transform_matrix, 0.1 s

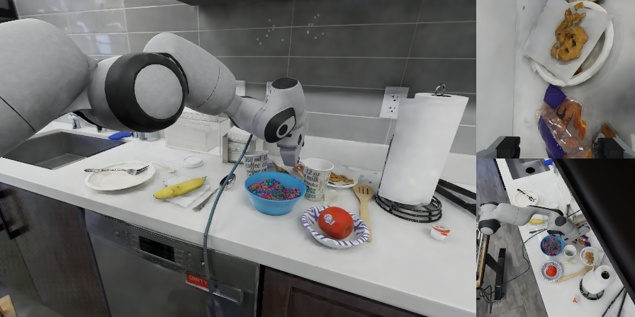R 879 -38 106, 54 2 -84, -82 -22 -53, 59. Camera 137 -371 400, 72 58 -38, 64 -77 1
matrix: 0.195 -0.820 0.539 0.879 -0.975 -0.220 0.020 -0.038 0.102 -0.529 -0.842 0.106; gripper: 0.059

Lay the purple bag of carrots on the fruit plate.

matrix: 0.195 -0.821 0.537 0.881 -0.976 -0.218 0.021 -0.034 0.100 -0.528 -0.843 0.094; gripper: 0.060
